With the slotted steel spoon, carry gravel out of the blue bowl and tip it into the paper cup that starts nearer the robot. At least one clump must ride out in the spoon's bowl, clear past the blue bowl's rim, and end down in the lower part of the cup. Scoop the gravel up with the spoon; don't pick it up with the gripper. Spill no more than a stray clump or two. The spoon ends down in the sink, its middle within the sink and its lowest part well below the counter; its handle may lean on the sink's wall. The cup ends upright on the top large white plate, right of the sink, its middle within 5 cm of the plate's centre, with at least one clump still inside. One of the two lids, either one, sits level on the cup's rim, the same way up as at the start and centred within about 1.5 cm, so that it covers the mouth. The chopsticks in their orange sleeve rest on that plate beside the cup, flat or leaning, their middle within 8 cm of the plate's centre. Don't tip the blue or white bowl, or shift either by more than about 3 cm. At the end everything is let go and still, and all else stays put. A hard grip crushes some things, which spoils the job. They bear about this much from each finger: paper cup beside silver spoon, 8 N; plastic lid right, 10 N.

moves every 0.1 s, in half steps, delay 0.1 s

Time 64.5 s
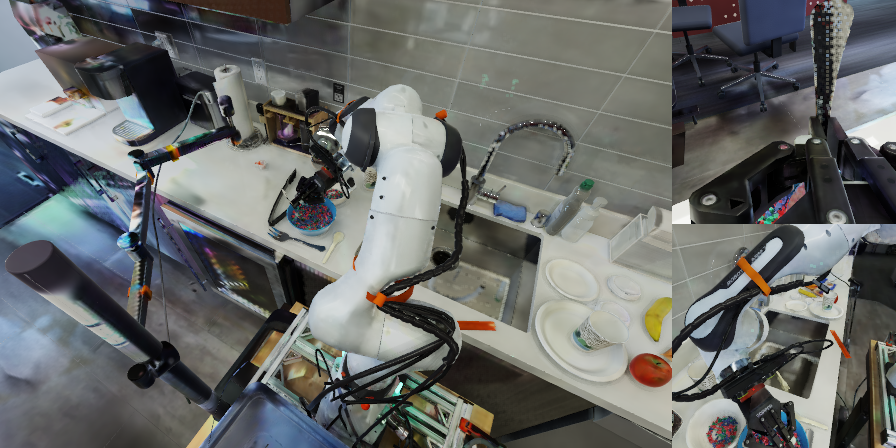C549 R464684428425537446441500581010e530583372

R518536499532496455490
R519534493530498455490
R521536491532498455490
R523538489532498455490
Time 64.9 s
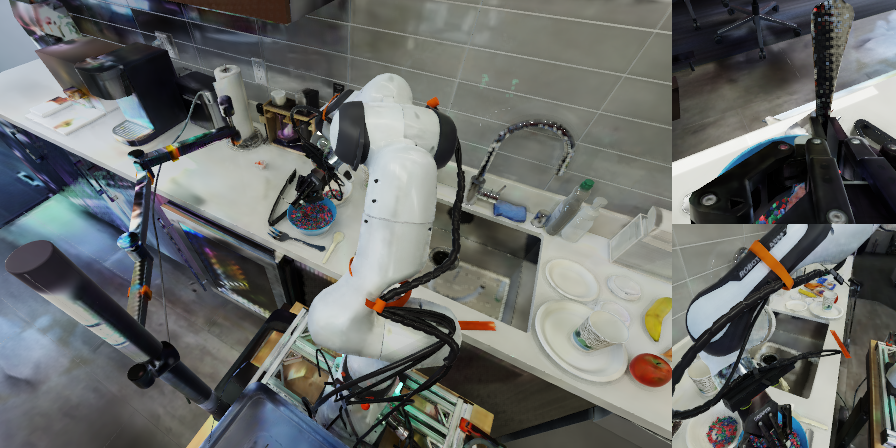C549 R465688431434558452441499580010e525577367

R525538488530500455490
R525538488530500455490
R525538488530500455490
R525538488530498455490
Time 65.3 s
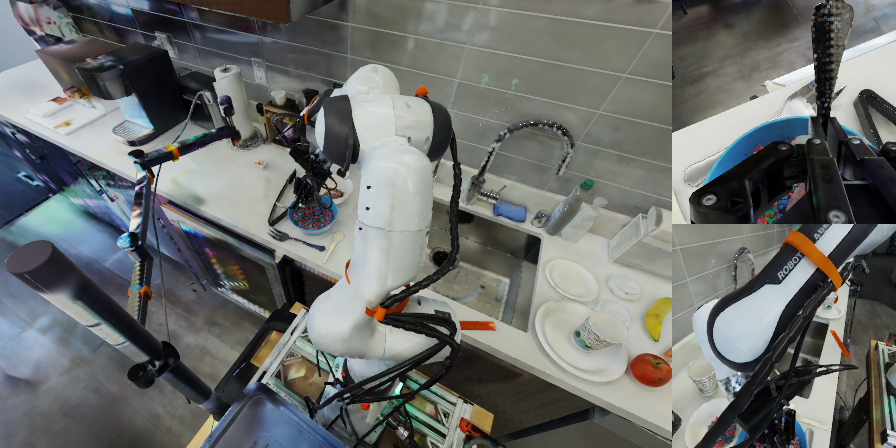C549 R465692431447576461441500581010e519570361

R523534489530498455490
R520532487530498457490
R516528488530498457490
R516524486530498459490
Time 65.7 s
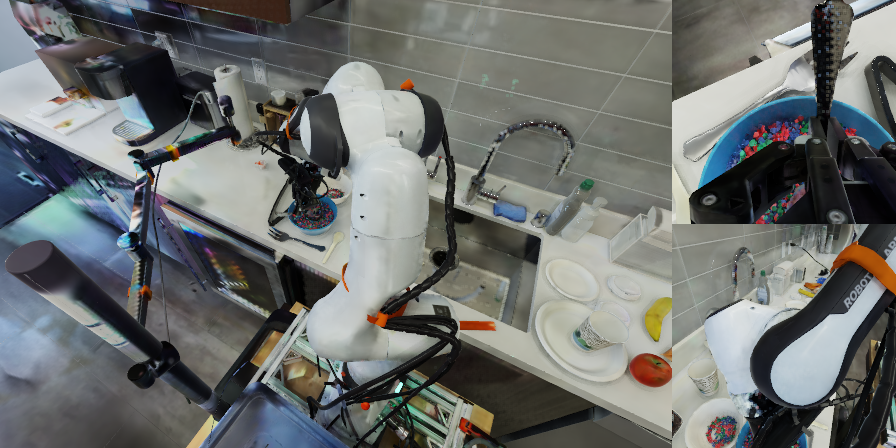C549 R466697431464589473441500581010e514566356

R512516486530498459490
R510510484530498459490
R503488481527498464490
R497468480524498468490
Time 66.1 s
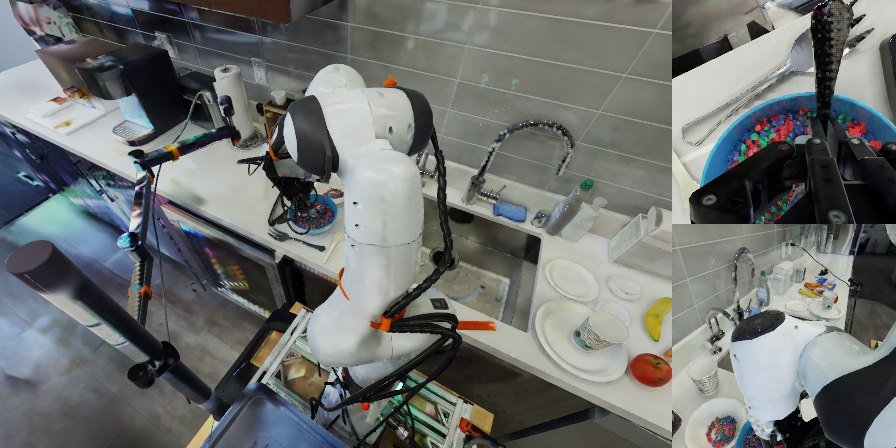C549 R466701430483598487441501581010e509563351

R503442477519498477490
R513424476514498484490
R541416474509498491490
R566416470503498495490
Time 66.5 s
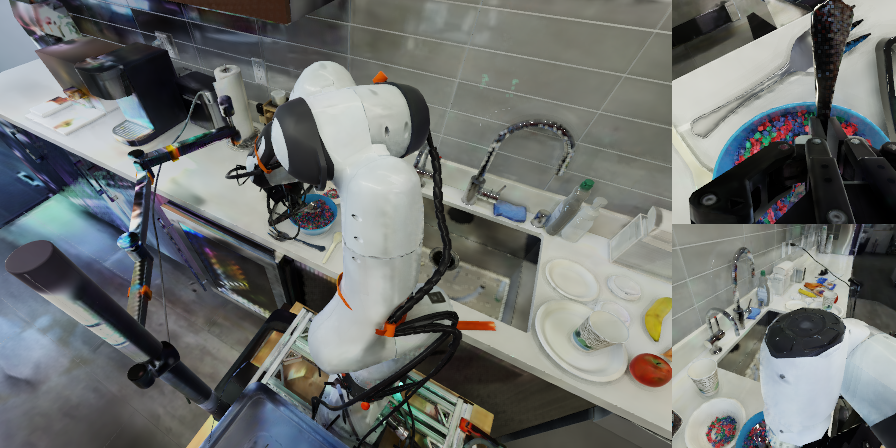C549 R464694429493600495441500581010e507559344

R586420467
R594422464498494500490
R570446468496492501490
R542466472496492501490
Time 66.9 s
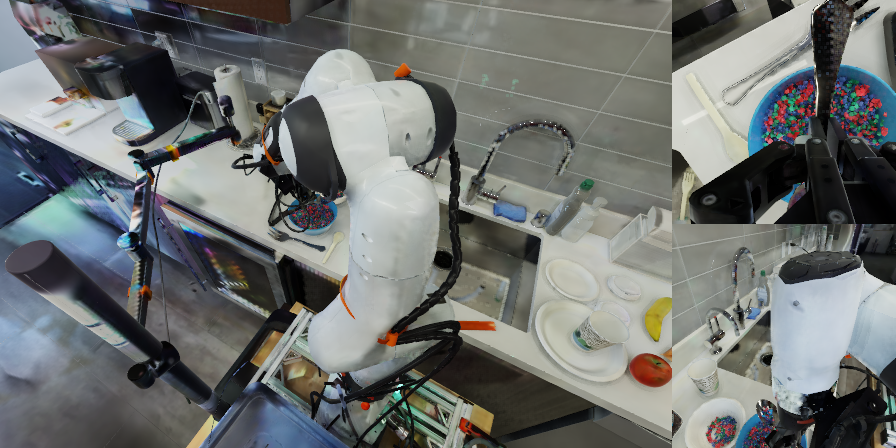C549 R475683427494600497443500582010e511553335

R515486478496492501490
R501498482498492500490
R498504486498492502490
R498502488498492502490
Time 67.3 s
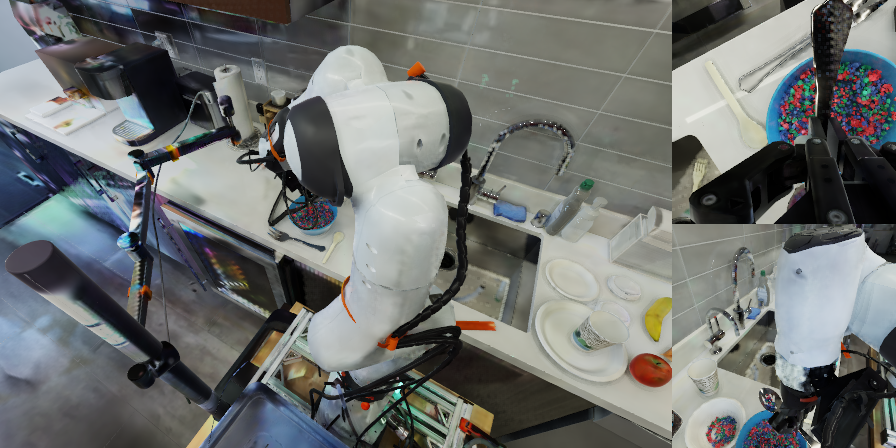C549 R479680425495600496443500582010e513552330

R497500490498494502490
R497498494
R499496496
R502496498
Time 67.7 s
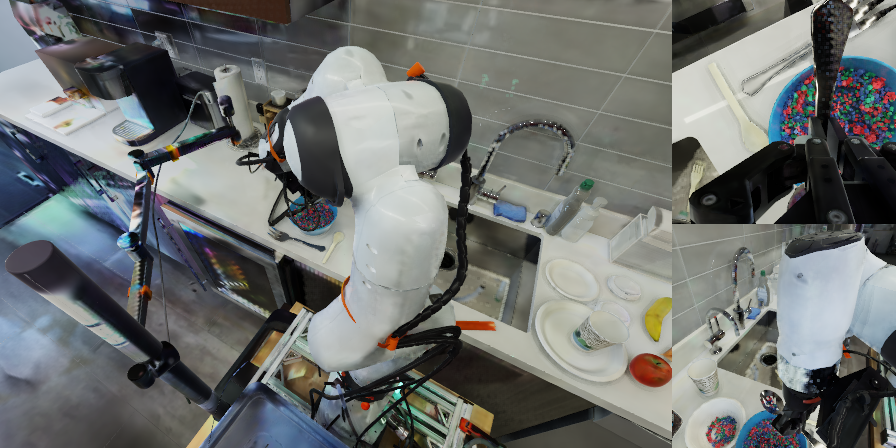C549 R478680424494600495441500580010e513552330

R502496500
hold
hold
hold
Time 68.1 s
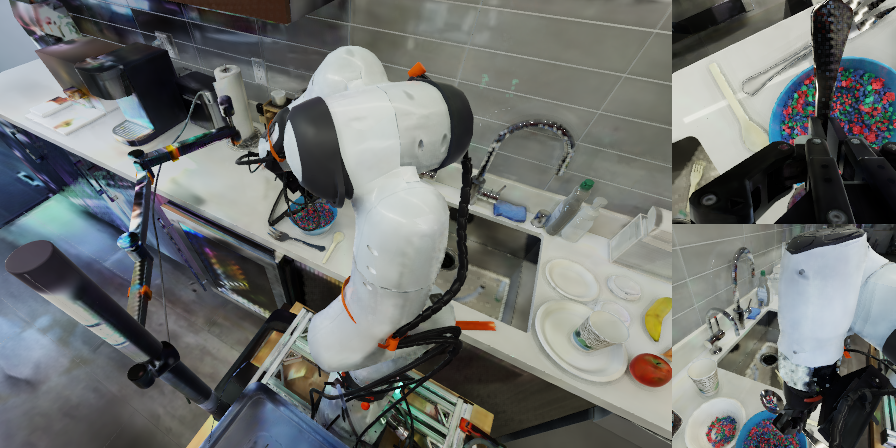C549 R478680424494600495440500580010e514551330

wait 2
R520498487
R543496474498504500490
R572490455498508502490
R595482442498510502490
